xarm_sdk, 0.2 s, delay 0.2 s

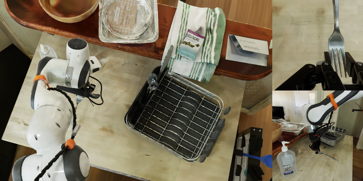R 557 230 118, -30 4 -95, 7 100 2, 24. Camera 221 -96 1518, 28 6 -96, 22 -98 0
arm.set_servo_cartesian([557.2, 229.9, 117.9, 178.8, -17.4, 176.1])
arm.set_gripper_position(243)

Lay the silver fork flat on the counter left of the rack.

arm.set_servo_cartesian([552.9, 280.7, 77.3, 179.9, -18.2, 175.3])
arm.set_gripper_position(0)
